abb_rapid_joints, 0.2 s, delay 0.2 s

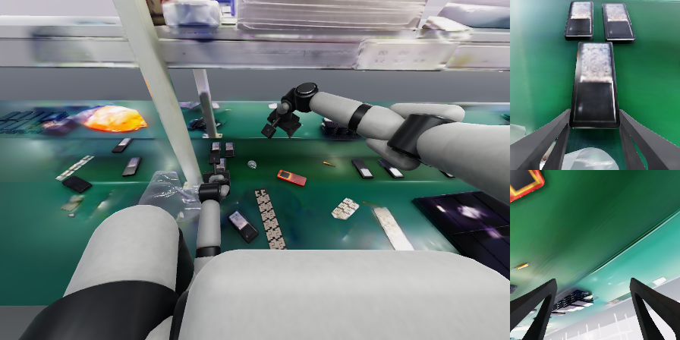R joints -61 16 -51 -69 -49 -4 -76, 671 -65 181, 37 -13 -92, 68 71 17, 80. L joints 22 1 1 -127 -4 51 1, 550 216 22, 81 9 -57, 11 -99 0, 52. Torso joints 600. Base. Camera 65 59 566, 69 0 -72, 0 -100 1
T_ROB_R: MoveAbsJ [-60.7,16.0,-50.9,-69.3,-49.2,-3.9,-75.8], vmax, fine, tool0;
T_ROB_R: g_MoveTo 79.7;
T_ROB_L: MoveAbsJ [21.7,1.2,0.8,-126.7,-4.1,50.5,0.8], vmax, fine, tool0;
T_ROB_L: g_MoveTo 52.4;
Set_torso [600.0];
Set_base [0.0,0.0,0.0];

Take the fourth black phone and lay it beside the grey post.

T_ROB_R: g_MoveTo 81.5;
T_ROB_L: MoveAbsJ [21.7,-0.8,1.3,-125.4,-6.7,49.5,-1.4], vmax, fine, tool0;
T_ROB_L: g_MoveTo 63.5;
